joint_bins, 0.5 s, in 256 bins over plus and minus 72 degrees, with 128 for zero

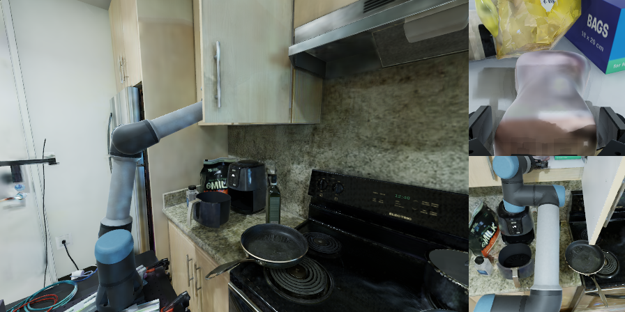R joints -184 -78 56 -134 -103 5, 710 27 674, 88 -29 -38, -32 -95 0, 85. Camera -30 -754 568, 60 78 -15, 79 -61 -1

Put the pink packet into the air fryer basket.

128 128 128 128 129 128 73
